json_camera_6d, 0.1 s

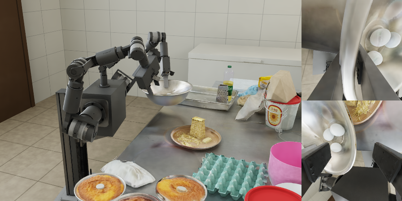R 16 -63 1622, 26 66 71, -43 73 -52, 63. L 92 -89 1883, 5 99 -10, 5 -11 -99, 8. Base. Head 0 44. Camera 806, 0 -94 -34
{"right": {"position": [0.016, -0.063, 1.622], "rotation": [0.862, 0.171, -0.478, -0.435, 0.735, -0.521], "gripper": 0.063}, "left": {"position": [0.092, -0.089, 1.883], "rotation": [0.997, -0.046, 0.060, 0.055, -0.107, -0.993], "gripper": 0.008}, "base": [0.000, 0.000, 0.000], "head": [0.000, 0.769]}

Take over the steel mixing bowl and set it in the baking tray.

{"right": {"position": [0.016, -0.063, 1.622], "rotation": [0.862, 0.172, -0.478, -0.435, 0.734, -0.521], "gripper": 0.064}, "left": {"position": [0.115, -0.101, 1.896], "rotation": [0.995, -0.071, 0.077, 0.068, -0.121, -0.990], "gripper": 0.000}, "base": [0.000, 0.000, 0.000], "head": [0.000, 0.766]}
